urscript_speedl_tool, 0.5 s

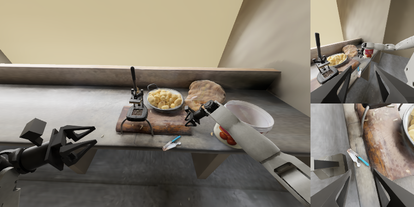R 238 576 504, -59 81 9, 25 7 97, 55. L -201 280 188, 87 0 50, 50 0 -87, 57. Base. Camera 810, 0 62 79, 100 -1 0

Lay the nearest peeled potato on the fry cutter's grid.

speedl(in_tool([0.000, 0.000, 0.000, 0.00, 0.00, 0.00]), a=5) # right
rq_move(97) # right
speedl(in_tool([0.000, 0.000, 0.000, 0.00, 0.00, 0.00]), a=5) # left
rq_move(93) # left
set_base([0.046, 0.016, 0.000])
